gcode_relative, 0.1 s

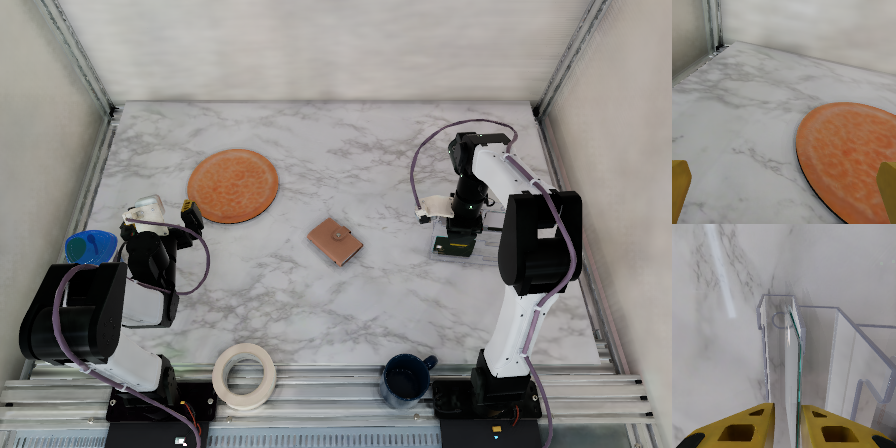R 320 -279 61, -18 1 -98, 98 -12 -18, 12. L 363 337 107, 97 18 -18, 20 -97 13, 93. Camera -164 -6 944, 51 -2 -86, -1 -100 1

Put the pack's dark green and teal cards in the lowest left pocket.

T1 G91 G1 X1.9 Y0.2 Z1.2 A0.5 B-0.4 C-0.2 S16.2
